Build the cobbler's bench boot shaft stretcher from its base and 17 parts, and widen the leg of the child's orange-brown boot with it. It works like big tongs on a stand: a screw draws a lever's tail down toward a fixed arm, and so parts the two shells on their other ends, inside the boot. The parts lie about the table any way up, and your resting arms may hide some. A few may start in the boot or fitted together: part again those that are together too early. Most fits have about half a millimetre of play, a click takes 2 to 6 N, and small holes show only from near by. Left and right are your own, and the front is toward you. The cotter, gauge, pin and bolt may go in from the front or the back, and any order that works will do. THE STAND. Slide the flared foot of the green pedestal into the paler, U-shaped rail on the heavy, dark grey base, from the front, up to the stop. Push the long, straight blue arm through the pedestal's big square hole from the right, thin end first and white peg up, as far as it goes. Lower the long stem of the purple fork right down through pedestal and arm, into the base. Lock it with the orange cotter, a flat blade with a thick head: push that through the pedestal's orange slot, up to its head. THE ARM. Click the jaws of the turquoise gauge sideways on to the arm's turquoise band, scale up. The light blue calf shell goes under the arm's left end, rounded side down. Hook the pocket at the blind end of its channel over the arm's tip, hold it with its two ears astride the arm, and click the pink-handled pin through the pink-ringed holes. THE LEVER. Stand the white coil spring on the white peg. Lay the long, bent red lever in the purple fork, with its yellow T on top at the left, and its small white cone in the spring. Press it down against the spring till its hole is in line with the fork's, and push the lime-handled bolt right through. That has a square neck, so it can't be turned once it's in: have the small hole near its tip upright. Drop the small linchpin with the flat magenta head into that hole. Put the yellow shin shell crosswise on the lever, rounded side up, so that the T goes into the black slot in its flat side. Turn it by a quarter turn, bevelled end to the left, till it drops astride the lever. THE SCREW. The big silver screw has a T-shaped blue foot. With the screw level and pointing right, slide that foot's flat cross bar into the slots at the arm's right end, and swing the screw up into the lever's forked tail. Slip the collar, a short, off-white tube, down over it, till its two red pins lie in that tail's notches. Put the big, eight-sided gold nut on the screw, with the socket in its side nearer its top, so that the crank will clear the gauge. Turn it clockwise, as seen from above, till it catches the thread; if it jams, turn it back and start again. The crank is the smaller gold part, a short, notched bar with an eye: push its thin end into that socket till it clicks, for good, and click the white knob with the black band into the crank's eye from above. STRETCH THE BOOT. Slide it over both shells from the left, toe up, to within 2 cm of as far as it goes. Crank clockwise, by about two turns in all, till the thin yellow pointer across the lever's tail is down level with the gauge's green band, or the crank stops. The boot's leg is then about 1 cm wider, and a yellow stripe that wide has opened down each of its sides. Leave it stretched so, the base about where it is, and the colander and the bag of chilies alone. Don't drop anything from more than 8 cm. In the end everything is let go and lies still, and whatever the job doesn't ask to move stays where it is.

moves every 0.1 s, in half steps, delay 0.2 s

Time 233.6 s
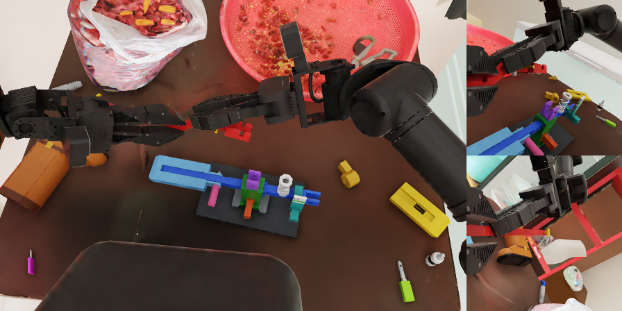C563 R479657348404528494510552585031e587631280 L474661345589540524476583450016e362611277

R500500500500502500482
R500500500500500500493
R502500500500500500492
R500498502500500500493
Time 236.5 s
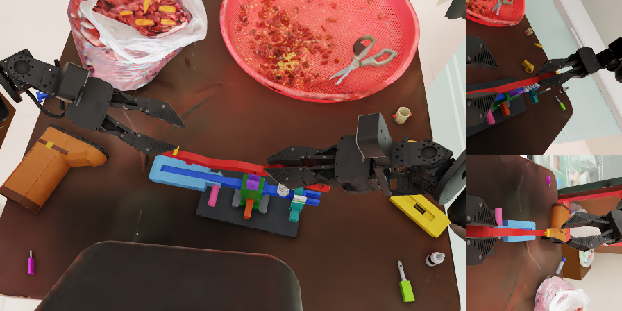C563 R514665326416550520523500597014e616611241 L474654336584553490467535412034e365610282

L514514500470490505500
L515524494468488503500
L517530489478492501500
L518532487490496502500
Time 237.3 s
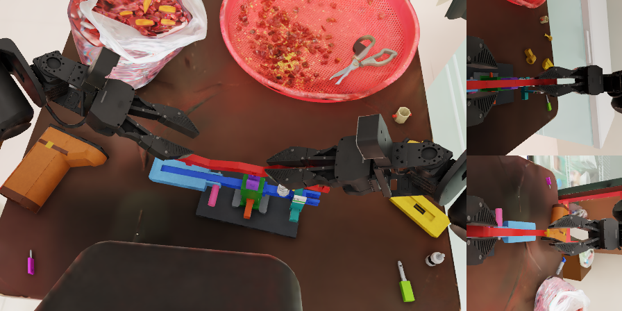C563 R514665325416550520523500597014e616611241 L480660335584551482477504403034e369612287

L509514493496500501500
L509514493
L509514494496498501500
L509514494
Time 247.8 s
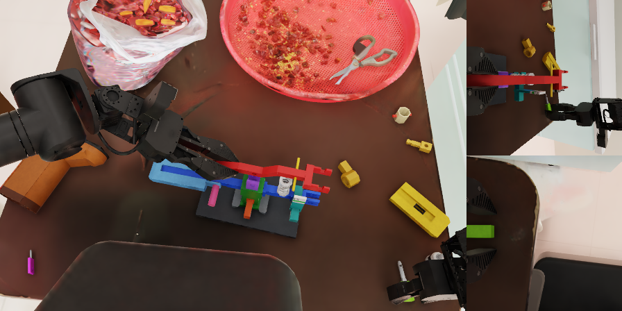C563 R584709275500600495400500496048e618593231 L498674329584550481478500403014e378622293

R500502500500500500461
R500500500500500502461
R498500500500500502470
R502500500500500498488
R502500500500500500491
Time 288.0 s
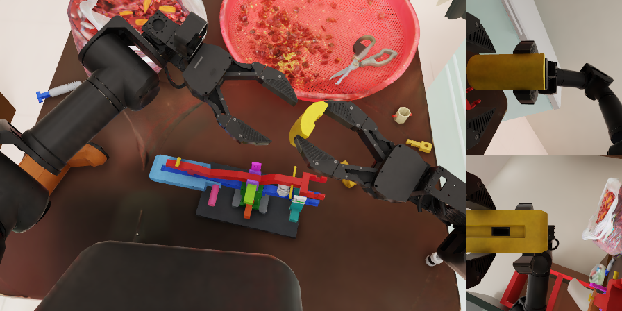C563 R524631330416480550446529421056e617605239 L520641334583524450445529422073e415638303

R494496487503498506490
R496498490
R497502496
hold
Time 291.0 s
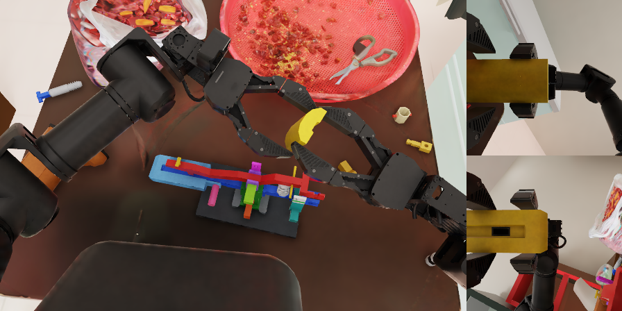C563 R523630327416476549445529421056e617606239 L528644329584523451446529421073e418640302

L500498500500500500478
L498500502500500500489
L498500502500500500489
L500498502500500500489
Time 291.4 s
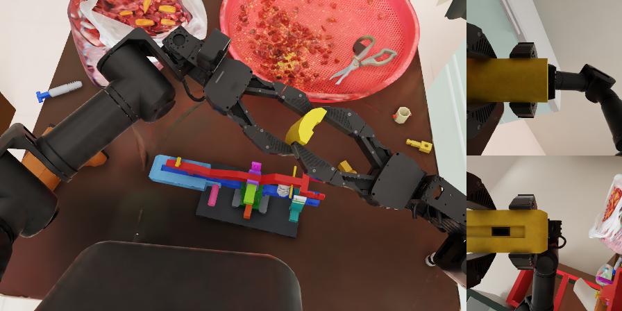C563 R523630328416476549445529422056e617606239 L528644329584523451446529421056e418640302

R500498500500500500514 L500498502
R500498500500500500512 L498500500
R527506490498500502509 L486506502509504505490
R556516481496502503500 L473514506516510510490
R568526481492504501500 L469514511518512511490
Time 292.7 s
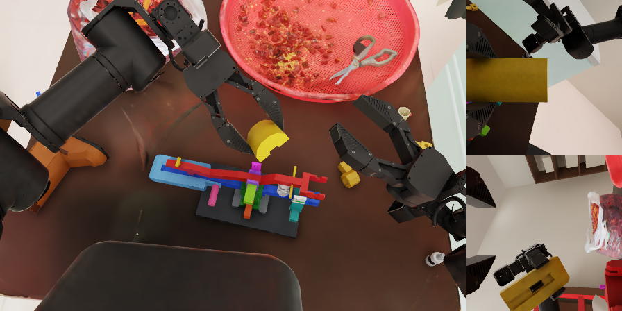C563 R541634338428476565435490425066e618605235 L511652332563557447423539450056e418628308

R511502529473508520500 L452522514527516518490
R510504525473508520500 L454522513527516518490
R512502522471510523500 L453520509527518516490e483456511
R510504523471510523500 L455520509527520516490e481452511
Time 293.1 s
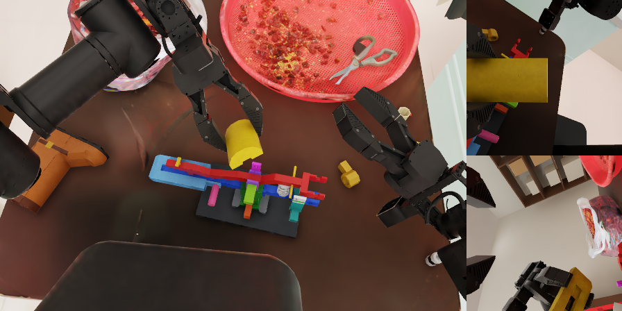C563 R544635345436480574434464434066e618604235 L501658334547575454412536468056e416622311

R507504519473508520500 L448524514529520520490
R509504519473508520500 L451522510527518518490
R509502519473508522500 L451520510527518516490
R507504517471508523500 L453520509527520516490e476460502
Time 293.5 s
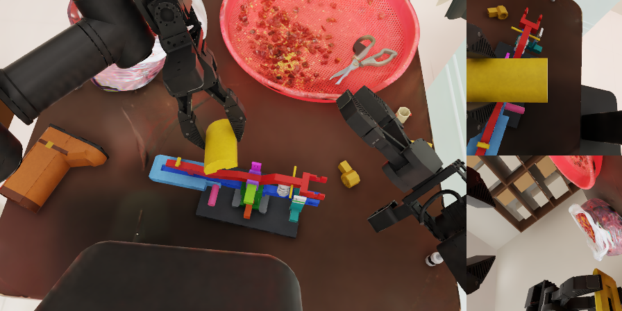C563 R546637349444487582438440449066e618603233 L492662337532588465405529488056e413615312

R506504515471510521500 L453520509527520518490e476452502
R506502513473510520500 L447522512527518520490
R506504513473508522500 L451522508527518518490
R506504513473508520500 L453522507527520516490
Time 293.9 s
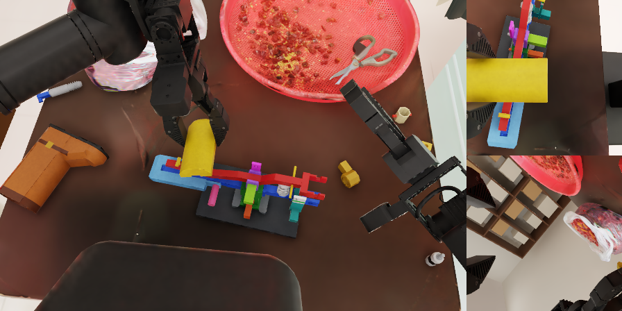C563 R547639353452497588447421468066e618601231 L482667339516597480402518506056e409608312

R506504513473508520500 L462538506522518513490e479480495
R504502512473508522500 L468556505518512511490e485490496
R503498508486506512500 L476540502509506509490
R503498508485504510500 L493514495
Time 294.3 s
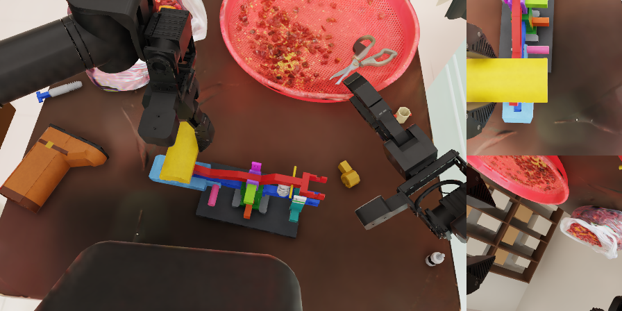C563 R549642355457509590460409490066e618600230 L474674342505600497402505520056e405606311

R506508509475508518500
R506502511473510522500
R504504510473508522500 Le500482502
R504504512473508520500 Le500480502
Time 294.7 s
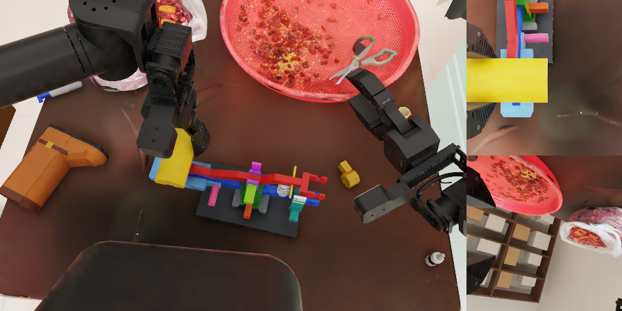C563 R549644357460519590471404507066e618599230 L472677341502600499402502522056e404605311

R506502511473508520500 L494498503
R504502510473508522500
R506502511473510522500
R504502510473508520500
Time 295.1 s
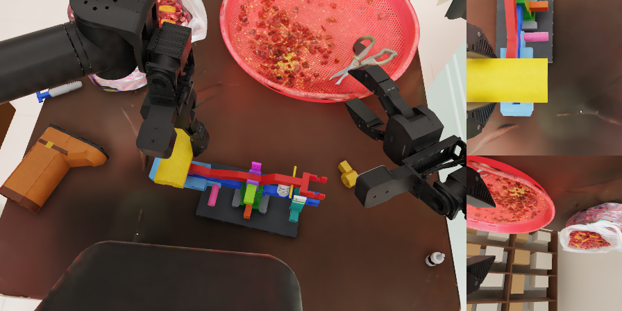C563 R550646359462532587489405530066e618599231 L472677341502600499402502522056e404604311

R504502510473508520500
R505502507473508522500
R505502507473510520500
R505502507473510520500 Le502486502
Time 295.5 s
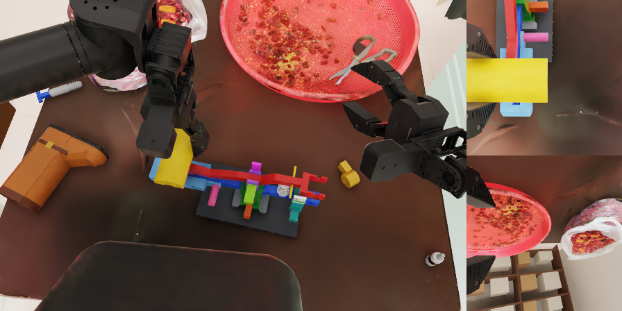C563 R551648360461544581506414550066e618598233 L472677341502600499402502522056e404603311

R503500504473508522500 Le502486502
R507502503473510522500
R505502503473510520500
R502502498473508520500
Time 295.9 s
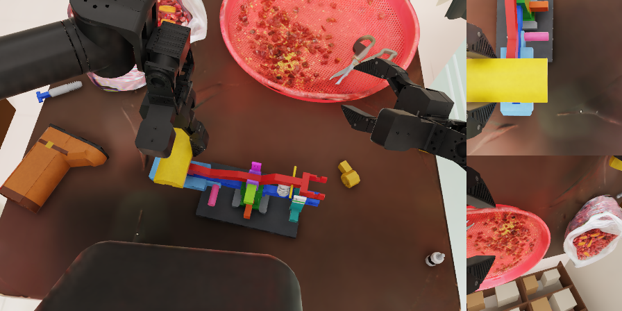C563 R551650360458554573524429567066e618598236 L471677342502600499402502521056e404602311

R504500497473508522500
R505500493473510520500
R504500489473510520500
R499498478473508522500
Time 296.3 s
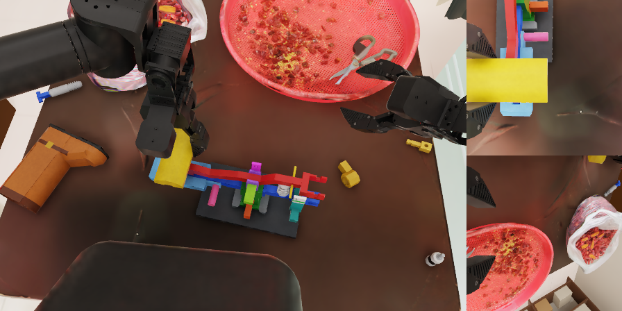C563 R552652358453562563538450578066e618598238 L471677342502600499402502521056e404602311

R502498471473510522500
R502496461477510520500
R502494461480508515500
R498496464484506513500
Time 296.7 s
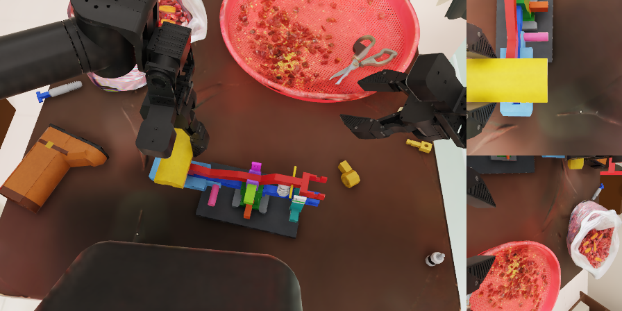C563 R551653352446566553550474583066e618597238 L472677341502600499402502521056e404601311

R499494482491502507500
R499496484493502505500
R499496484491504507500
R499496482493504507500
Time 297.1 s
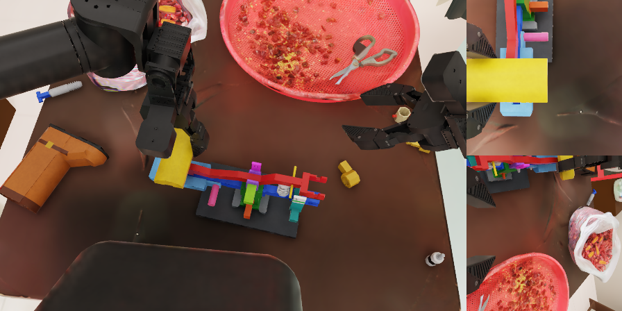C563 R551653346443567547554488583066e618596234 L472677341502600499402502521056e404601311

R502496486495502505500
R502496488495502505500
R500496488495502505500
R500496488495502505500
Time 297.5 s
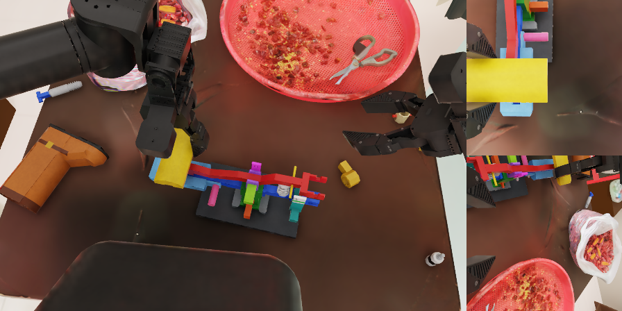C563 R550653342441567545556495582066e618596233 L472677341502600499402502521056e404601311

R498496488495502505500
R501496494
R500496498
hold
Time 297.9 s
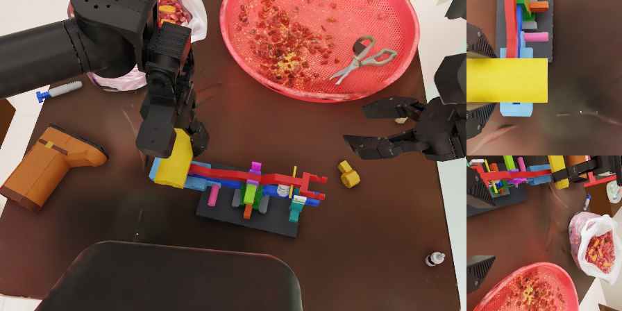C563 R550653340440567543558499582066e619596232 L472677341502600499402502521056e404601311

hold
R502496502
R502496502
hold
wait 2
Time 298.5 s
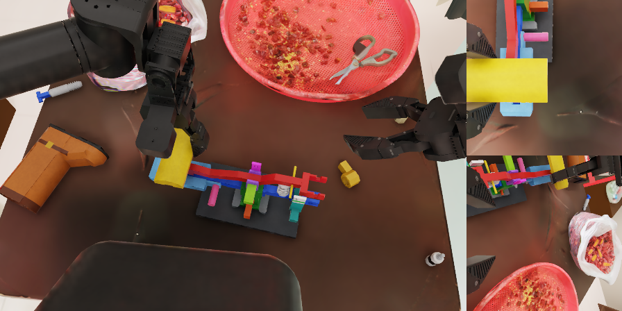C563 R550652340439567543558500582066e619596231 L472677341502600499402502521056e404601311

L500506500
L500510500
L500514500
L500516500
L498514500500500500490
L498508500
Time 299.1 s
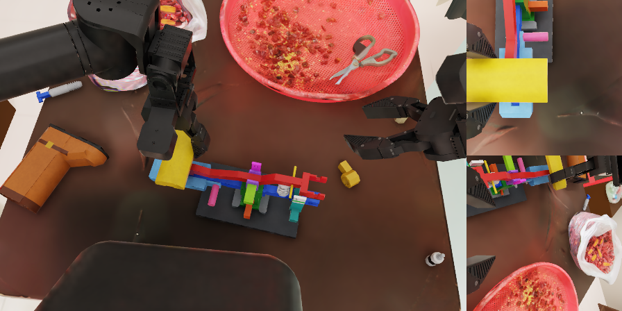C563 R550652340439567543558500582066e619596231 L472679341502600499402503522056e404602311

L498504500
L496502501
L496502501
L498502502
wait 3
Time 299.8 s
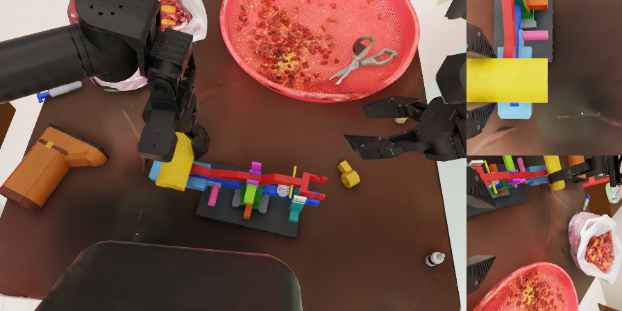C563 R550652340439567543558500582066e619596231 L472680341502600499402503522056e404603311

hold
L500502500
L498502500
L498504498
L500508500
L500510500
L500508500
L500508498
L500508498
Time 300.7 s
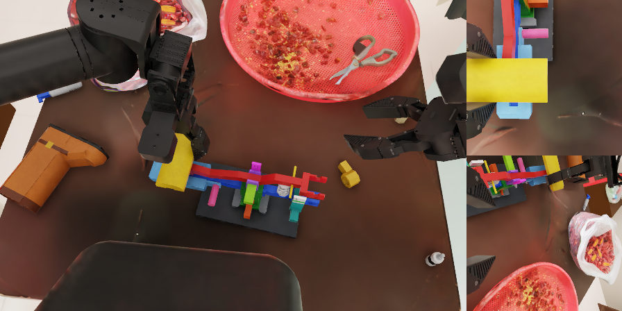C563 R550652340439567543558500582066e619596231 L472682342502600499402503522056e404603311

L500508498
L500506498
L500506498498500500490
L500506498
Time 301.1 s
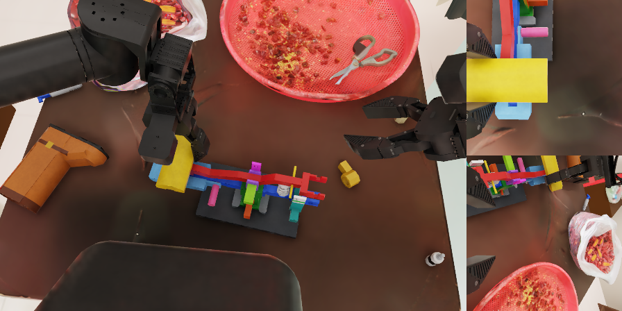C563 R550652340439567543558500582066e619596231 L471683342502600499402503522056e404604311

L502504498
hold
hold
hold
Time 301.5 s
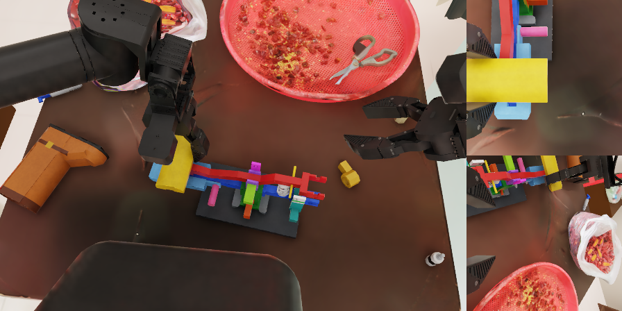C563 R550652340439567543558500582066e619596231 L471684342502600499402503522056e404604311

hold
hold
L500500500
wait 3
L500502500500494498490
L500502500500490498490
L498502498500482498490
L496500499500478498490
L494500499500474500490
L494500499500470500490
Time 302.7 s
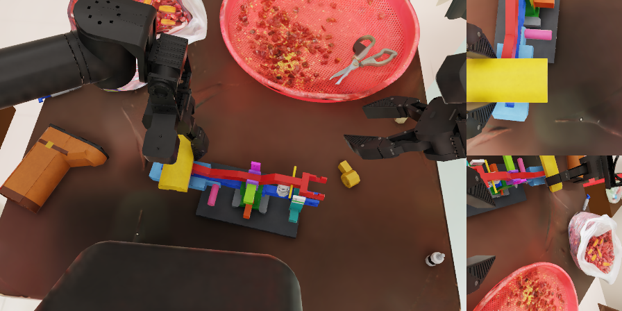C563 R550652340439567543558500582066e619596231 L471684342503600499401503512056e402605310

L491500497498466500490
L491502497498464498490
L491500497500462498490
L491500495500462500490
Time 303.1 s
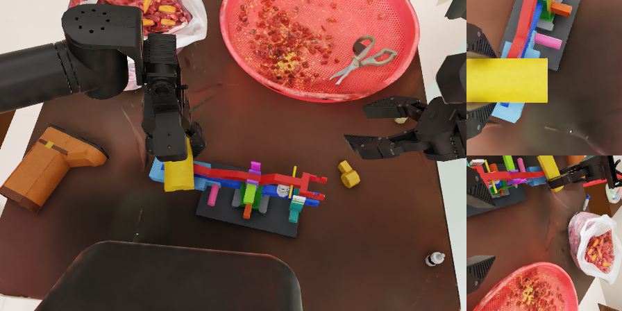C563 R550652340439567543558500582066e619596231 L469684342503600499401503488056e397605309

L491500493498462500490
L491500493498462500490e480516487
L491500493500462500490e480518487
L493500493500462498490
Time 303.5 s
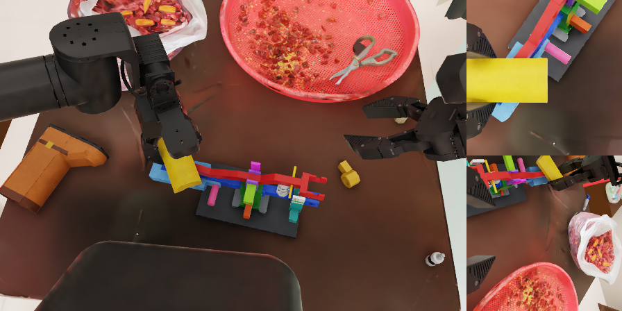C563 R550652340439567543558500582066e619596231 L468684342503600499408503460056e393606306

L493500493498462500490
L493500493498462500490
L493500491500462500490
L493500491500462500490
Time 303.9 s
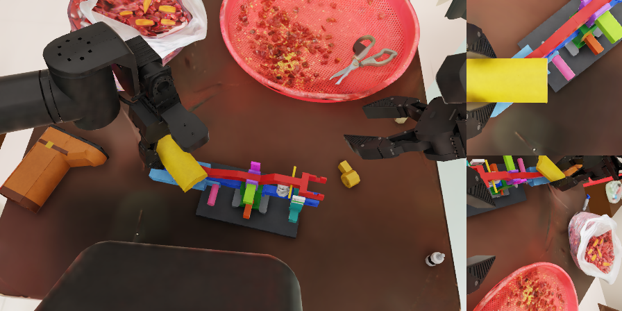C563 R550652340439567543558500582066e619596231 L466684341503600500424502435056e390609305

L494500491498462500490
L494500491498462498490
L496500490500462498490
L496498488500462500490
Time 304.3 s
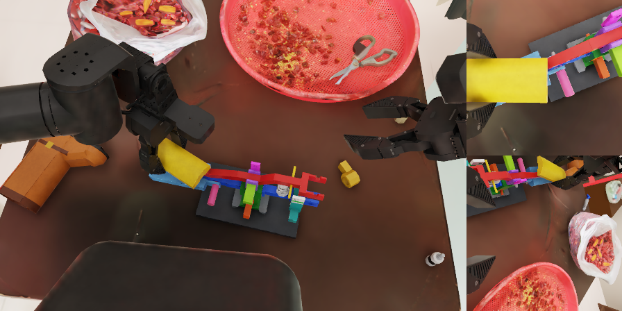C563 R550652340439567543558500582066e619596231 L465684339503600500443502418056e389610304

L498498488498462500490
L500498490498462500490
L501502494500480500490
L504502497
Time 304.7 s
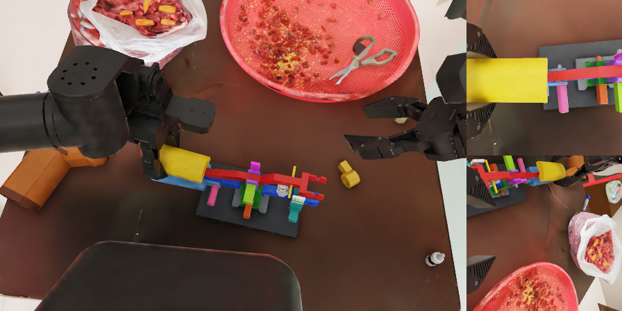C563 R550652340439567543558500582066e619596231 L464684337503600500473501404056e390612304

hold
hold
hold
hold
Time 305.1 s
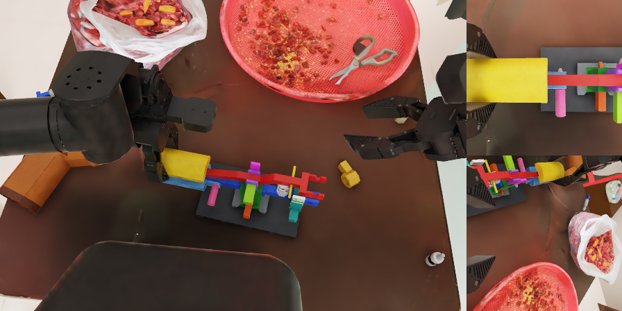C563 R550652340439567543558500582066e619596231 L464685337503600500478501403056e391613304

L500498500500500498514
L500498500500500498512
L490456504500502500509
L485414506500504500500
L464436526505514495500
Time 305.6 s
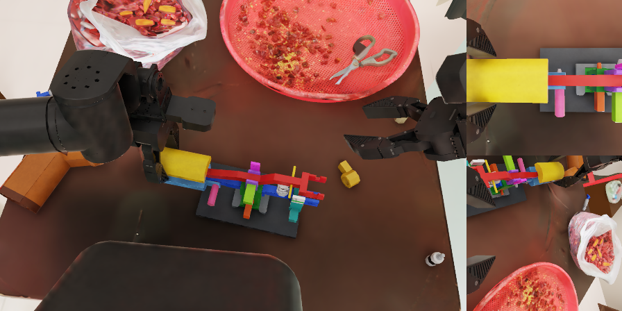C563 R550652340439567543558500582066e619596231 L464685337503600500477501403064e390613304

L445478537507524493500
L440500532503520495500
L444506531505524493500
L442512533507530493500
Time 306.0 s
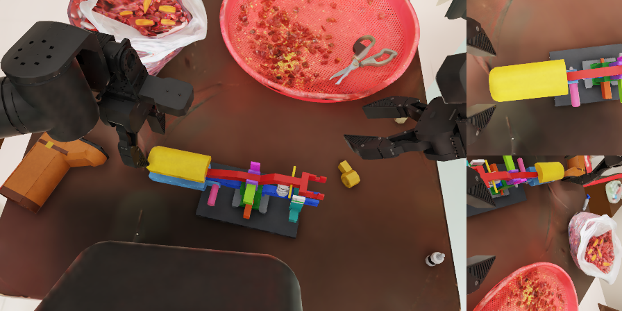C563 R550652340439567543558500582066e619596231 L457674340506600501466503406066e383607300

L439516534507530493500
L444516531507532493500
L446514529509532494500
L448514530509532494500
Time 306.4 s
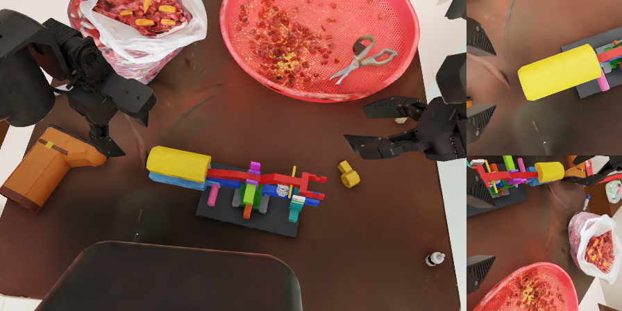C563 R550652340439567543558500582066e619596231 L447676346512599504446510416066e373607292

L448516528510532496500
L446518529510530496500
L449516526510530498500
L449516526512530498500
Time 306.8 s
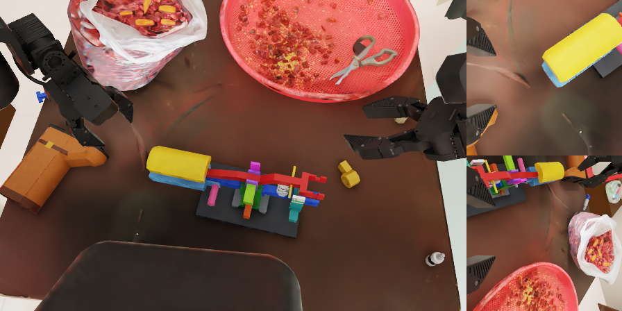C563 R550652340439567543558500582066e619596231 L436678353518598508425519437066e369607288

L453516524512532498500
L451516524512532500500
L455514525512532502500
L457512525512532502500
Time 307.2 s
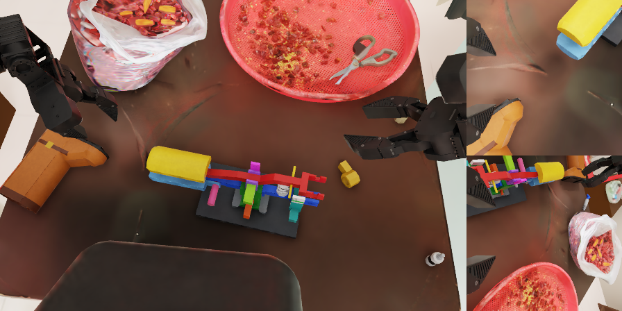C563 R550652340439567543558500582066e619596231 L427682358522597513412525460066e369607288

L461510524513532504500e515510516
L461508524513530504500e517510516
L467508523512532502500
L463508524513532504500
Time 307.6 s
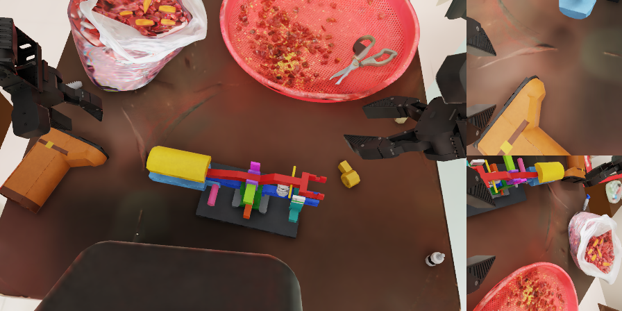C563 R550652340439567543558500582066e619596231 L418685363522596516404525486066e372608291

L466506526513532504500
L468504525511532504500
L471504523511532506500
L473502522513532506500
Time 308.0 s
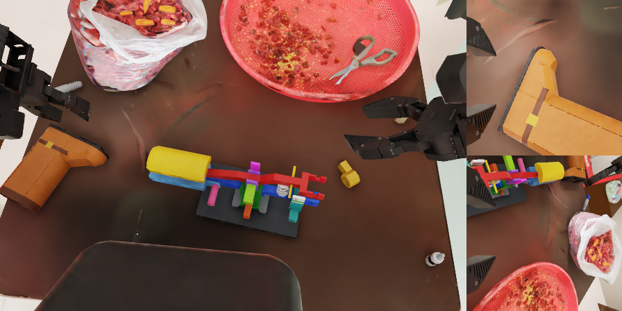C563 R550652340439567543558500582066e619596231 L410688367523595520403521513066e375608294

L473504520511534506500
L469506519511534508500
L469508519512534510500
L469510519510534511500
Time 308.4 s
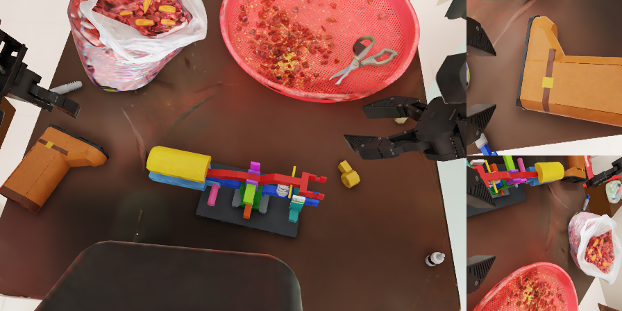C563 R550652340439567543558500582066e619596231 L403689373524595522409514538066e375606294

L469510519508534511500e493484495
L467510519508532511500
L461510522508532513500
L463512522508532511500
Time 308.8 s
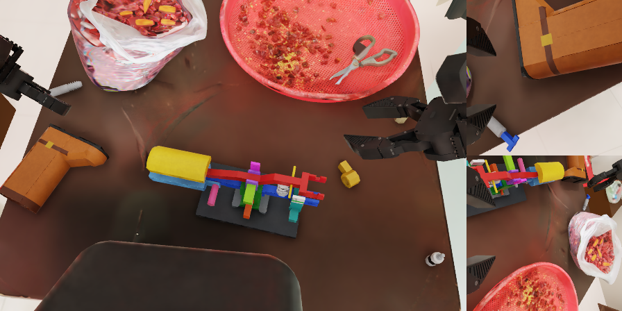C563 R550652340439567543558500582066e619596231 L397691378523594524421503561066e374604293

L466510528508532511500
L461510533508532513500
L464508540506530511500
L470506541504526510500
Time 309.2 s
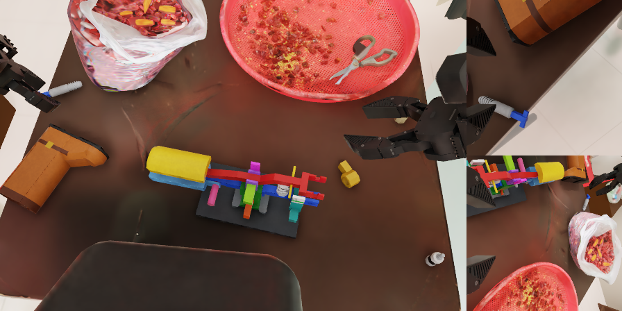C563 R550652340439567543558500582066e619596231 L390692384520595525439492579066e373603293

L473504535503518508500
L481516523503510506500
L489524518501506504500
L494526513500506502500
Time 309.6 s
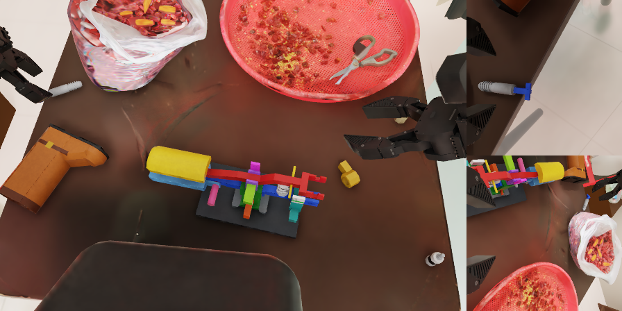C563 R550652340439567543558500582066e619596231 L385693392519595525454486588066e376604296

L493520509
L493516505498502502500
L497514507
L497514509500502502500
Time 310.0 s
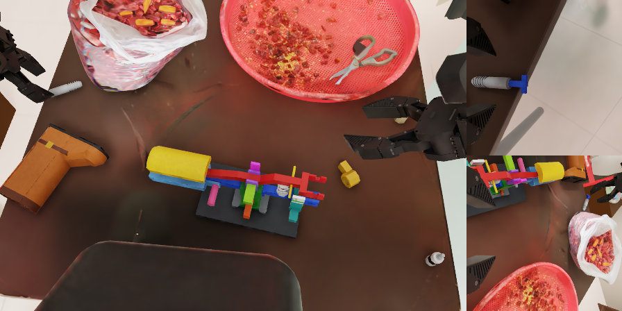C563 R550652340439567543558500582066e619596231 L384697395519595525458485590066e379607298

L493514507
L495512507500502502500
L496508503
L498506498
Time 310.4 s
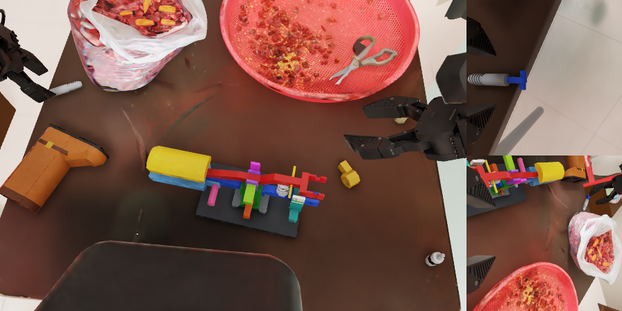C563 R550652340439567543558500582066e619596231 L384699397518595525460484590066e382608300

L496504499
L496502499
hold
hold
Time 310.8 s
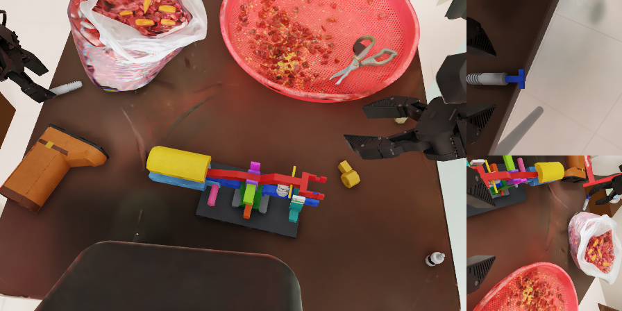C563 R550652340439567543558500582066e619596231 L384700397518595525461484591066e383609300

hold
L502512500500500500483
L504522501500500500483
L507524503500500500488
L505512503
